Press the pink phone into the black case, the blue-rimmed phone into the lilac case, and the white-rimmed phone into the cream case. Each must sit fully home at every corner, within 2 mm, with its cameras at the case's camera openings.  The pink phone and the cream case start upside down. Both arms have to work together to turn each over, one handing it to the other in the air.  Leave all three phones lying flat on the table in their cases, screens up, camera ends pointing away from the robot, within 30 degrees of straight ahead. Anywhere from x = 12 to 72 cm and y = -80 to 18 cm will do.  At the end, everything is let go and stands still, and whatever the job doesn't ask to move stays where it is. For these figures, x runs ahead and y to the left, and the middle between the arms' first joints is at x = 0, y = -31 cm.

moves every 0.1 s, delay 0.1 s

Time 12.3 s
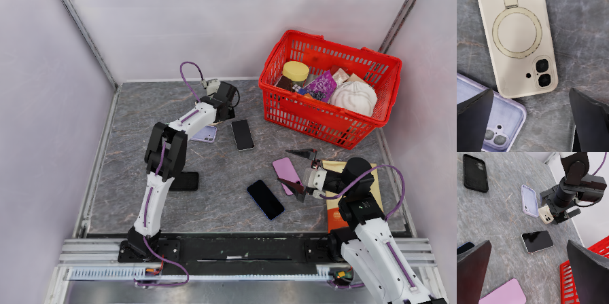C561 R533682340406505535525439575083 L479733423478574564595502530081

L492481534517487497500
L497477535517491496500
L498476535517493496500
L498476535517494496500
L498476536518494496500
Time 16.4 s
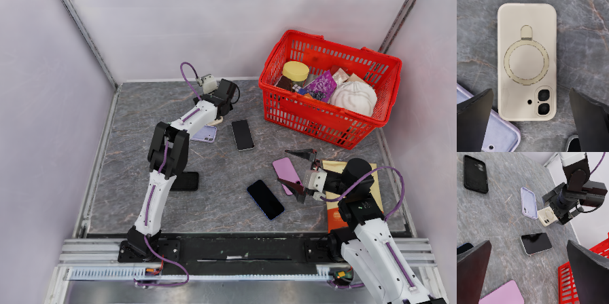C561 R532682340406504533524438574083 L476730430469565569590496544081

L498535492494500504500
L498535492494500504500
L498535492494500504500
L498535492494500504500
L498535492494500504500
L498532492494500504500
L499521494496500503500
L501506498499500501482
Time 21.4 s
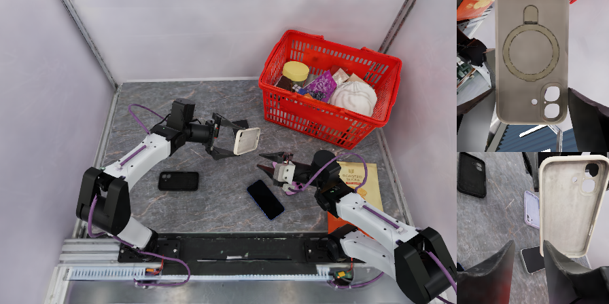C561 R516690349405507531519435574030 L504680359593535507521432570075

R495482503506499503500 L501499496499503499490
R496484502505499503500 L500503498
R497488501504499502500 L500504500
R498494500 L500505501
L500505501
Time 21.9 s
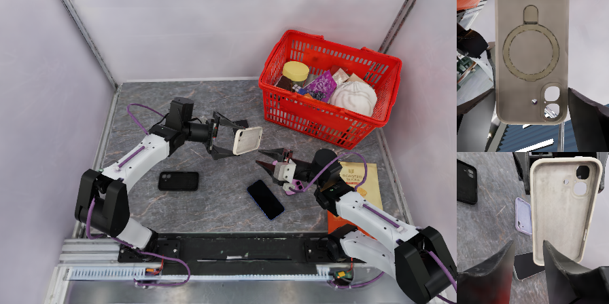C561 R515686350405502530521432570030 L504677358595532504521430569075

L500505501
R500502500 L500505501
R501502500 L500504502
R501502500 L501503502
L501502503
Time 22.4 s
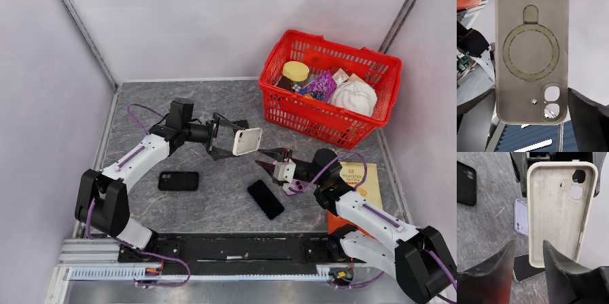C561 R515685350405502530520432570030 L504678357594533503521432570075

R501502500 L501501503
L501500502
R500502500 L500498502
L500498502
L500498502
L500498502
L500498502
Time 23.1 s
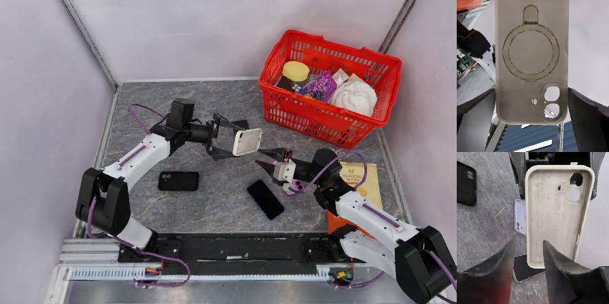C561 R515685350405502530520432570030 L504678358594533503522432570075

L500499501
hold
R499502501
R498502501
R495503503
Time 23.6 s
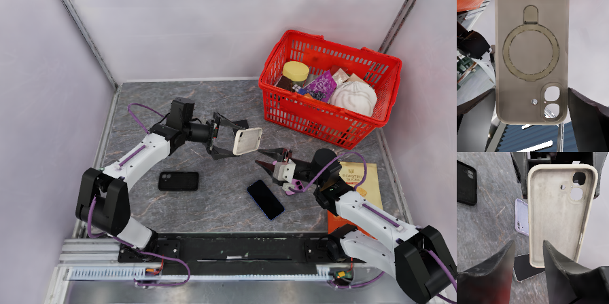C561 R515686350405503530520432570030 L504678358594533504522431569075

R492502505500500499500
R489501506
R487497508
R487496508
R487495509503501501500
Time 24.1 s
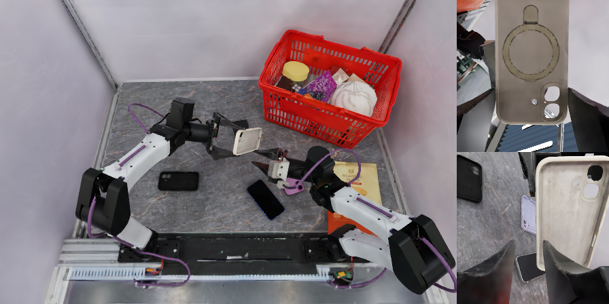C561 R512690351405507529518434573030 L504678358594534504522431569075

R487493508504501502500
R488492508504501502500
R490491507505501502500
R493491506505501502500
R495490504505501503500
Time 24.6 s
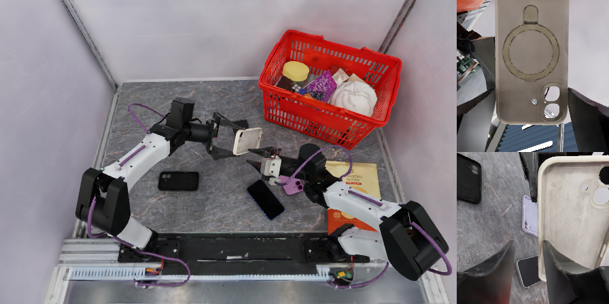C561 R508691354405508529517434574030 L504678358594534504522431569075

R496489502504500503500
R497490501504500503500
R497491500503500502500
R497491500503500502470
R498492500503500502470
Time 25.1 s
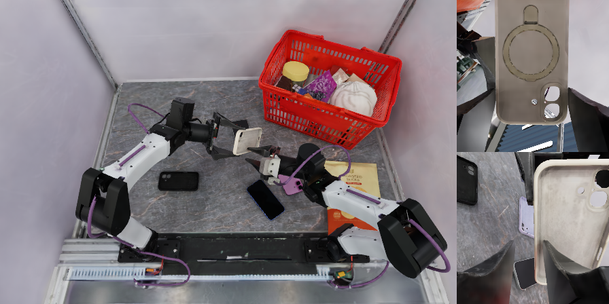C561 R507690354405507530518433572025 L504678358594534504522431569075

R499494501502500502480
R499498498
R499498498
R499498498
R499498498
R499498498
R499498498
R499498499
R500498499
R499498499
R500498498
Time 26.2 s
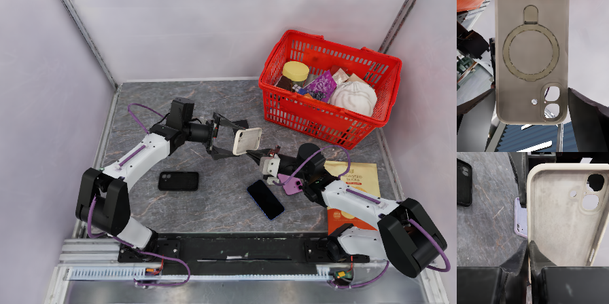C561 R507689355405505531519432570001 L504678358594534504522432570075

R500499498
hold
hold
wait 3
L500501500500500500514
L500501500500500500508
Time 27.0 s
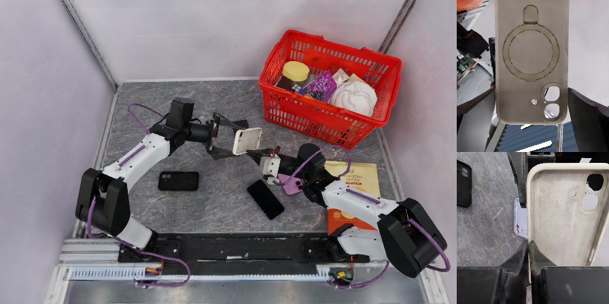C561 R507689355405504531520432570001 L504678358594533504521432570075

L500501500500500500507
R502504502 L500502499
R503507504499503497500 L500503499
R503508504498503497500 L500503499
R503508504498503497500 L500503499
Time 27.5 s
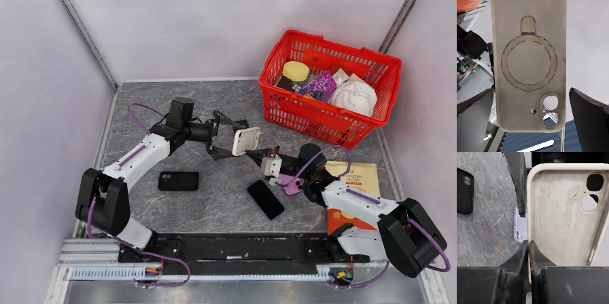C561 R506687354404502528519431570001 L504678358595532504521430568081

R502507503499503497500 L500502499
R502505503499502498500 L500502499
R502504503 L500502499
R501502502 L498502500
L497502501
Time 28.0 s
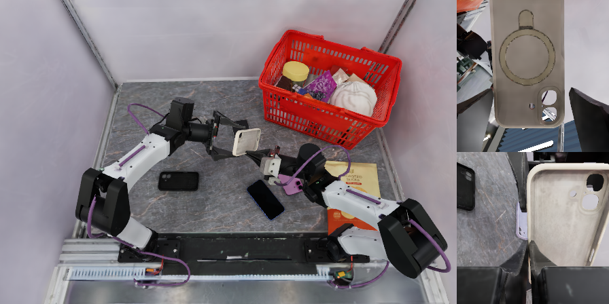C561 R507689354404504529519433571001 L504678358594533504521431569082

L491504505
L485506509
R500498501 L472509516503498502500
R500498501 L463512520506497503500
R501498500 L450516522512494508500
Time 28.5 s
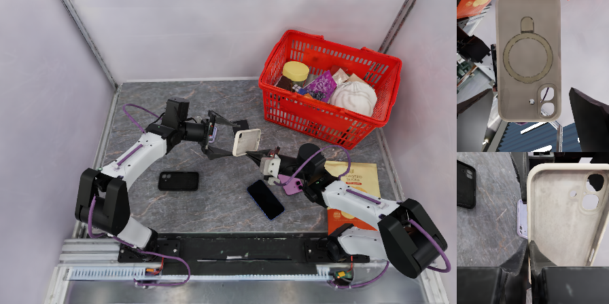C561 R507689354405505529519433572001 L499680361593535508520431570082

R502497499 L442518521518492512500
R500499501495501500500 L431521516525489521500
R498500502490502500500 L423523512530487529500
R492505508477505499500 L413526501532487538500
R486506513467508500500 L407531494530487545500
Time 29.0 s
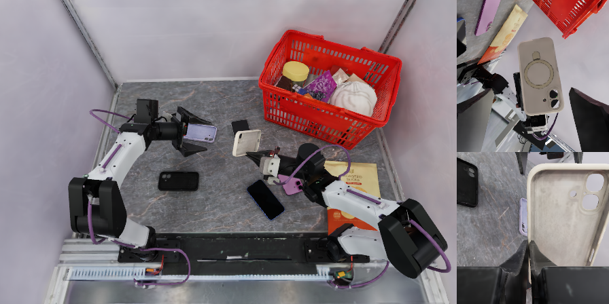C561 R507690354405507530518435574001 L475687370582548532524421557082

R477513518454513499500 L403538484523488550500
R471526516443516497500 L402542477517489553500
R468536513436521495500 L403541467510492554500
R469539509434526494500 L403539459505494554500
R472541503435531492500 L407535449498496553500
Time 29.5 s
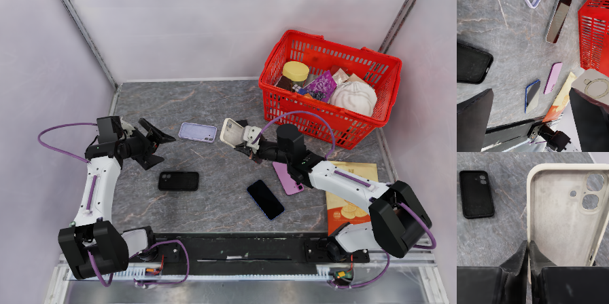C561 R497693362410526536530477593001 L440697363539570560558431543082

R473541499436535491500 L410533442492497552500
R475541494439540489500 L421528438487499548500
R477542491441543488500 L429525436483500544500
R480542486446548485500 L444520443482501535500
R483542483450552483500 L455515450483501528500
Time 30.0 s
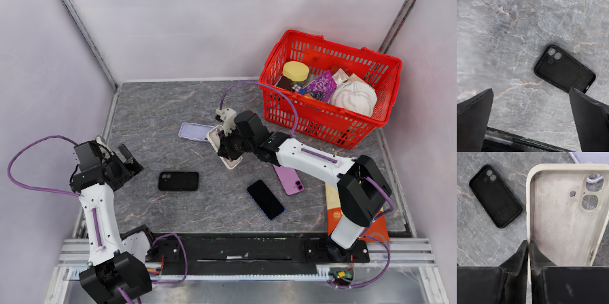C561 R483704364430561537564531571001 L411706343491582556582474551082

R488541481457556480500 L470510465486501519500
R492541478462559478500 L480507475489501513500
R501543478471559475500 L488505486493501508500
R507544478477557474500 L492504492495501505500
R516546479485550473500 L494503495497500503500
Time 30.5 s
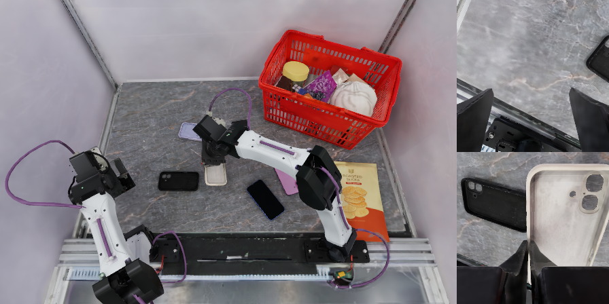C561 R472717359466588533594534507001 L403709333475585547585497552082

R522546482490542474500 L495502496498500502500
R526543486493531476500 L496502497
R526539489495522479500 L496502497
R523531493497514484500 L497501498
R520524494498509487500 L498501499
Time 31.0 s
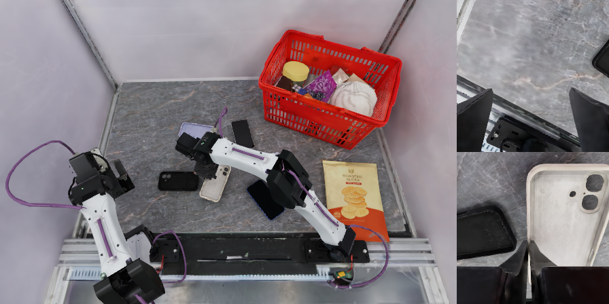C561 R473733354500596528594510467001 L402709332473585545586499552082

R515515494499505490500
R513511494499504492500
R512509495499503493500
R511508494499502493500
R511508494499502493500
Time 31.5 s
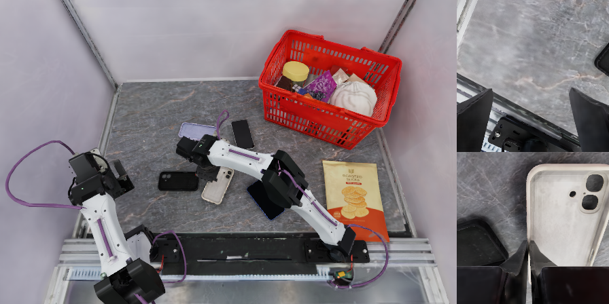C561 R475737354505596527593506463001 L401709332473585545586500552082

R511508495499502493500
R511508495499502493500
R511507494499502493500
R511506495499502493530
R509504495500501494530
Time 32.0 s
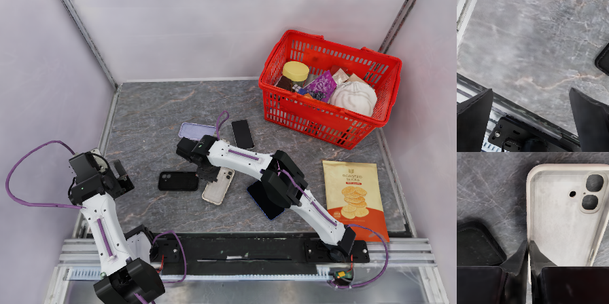C561 R476738354507596527592504462003 L401709332473585545586500552082

R506502497500501496525
R504501498
R502500499
hold
hold
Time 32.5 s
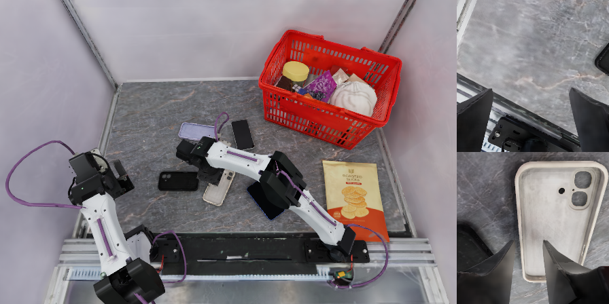C561 R478739352512596526592499461030 L401709332473585545586500552082

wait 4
R499498501 L506502505501496496500
R499496501 L512505510501493492500
R497488502501500503500 L528511521502484483500
R496481502502500505500 L543515531504476476500
R495467504504499507500 L557519537504466471500
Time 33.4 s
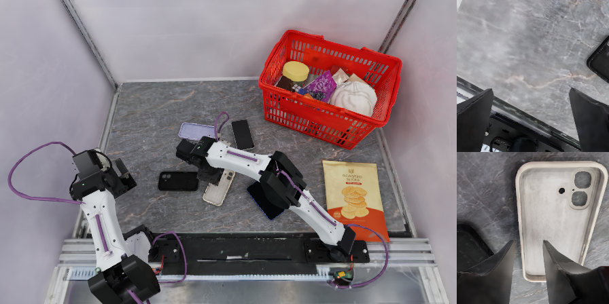C561 R478738353512596527592500461030 L407713335480589541581491558082

R494452505506499510500 L564520539503458469500
R502441511506497512500 L567520536501452470483
R510433516506494512500 L568520533500448471483
R529443523504489509500 L563522526498448476469
R545458530501485504500 L559523521496448479481
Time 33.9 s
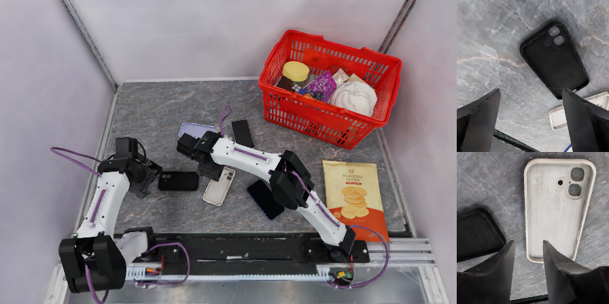C561 R478726354504595531593508463030 L431721345495594533549474583063

R564480532497479499500 L543525513493456486469
R573492533495474497500 L528526508491464492481
R576499526494470497500 L511521504493475498487
R575498521495467499500 L503516501494484501500
R563495515497468502500 L501508500497492501500
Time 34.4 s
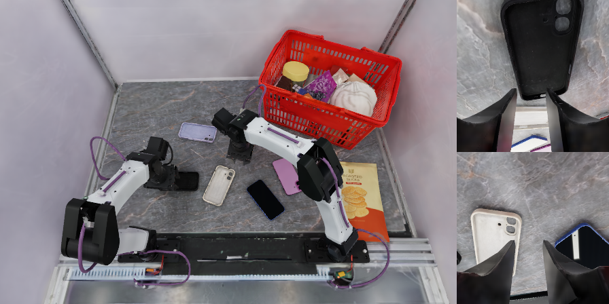C561 R507723366506597525598499479030 L445731348497598520507481598030

R552494511499469503500 L500503499499496501500
R533492508501474505500
R521493505502479505500 L500501498
R506493503502485506500 L500501498
R499492503503489506500 L500501497
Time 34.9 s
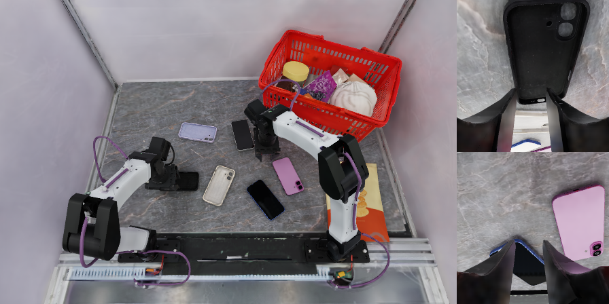C561 R527725369503598520600497504030 L445732348496598518503482598030

R495491503503493506500 L500500497
R496490503503495506500 L500500497
R497490502503496505500 L500500498
R497490502503497505500
R497491502502498505500
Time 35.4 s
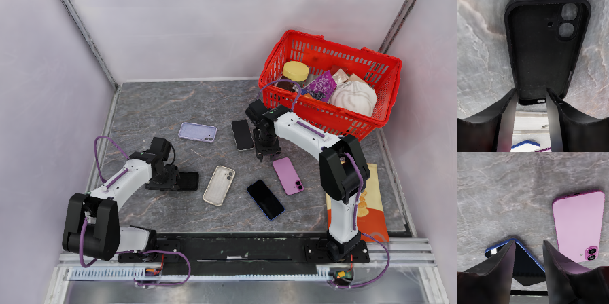C561 R527725369500598521599498510030 L445733348495598518502482598030

R498493503502499504500
R499498502
hold
R500503499
R500502499
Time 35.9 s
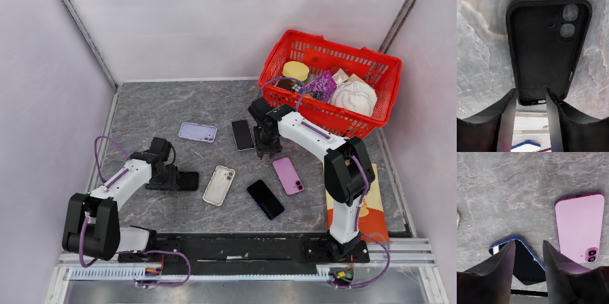C561 R526722370495597523599502512030 L445733348495598518502482598030

hold
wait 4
L500504499498500501500
L498509497496499502500
L498514494493499502500
L497519492491499503500
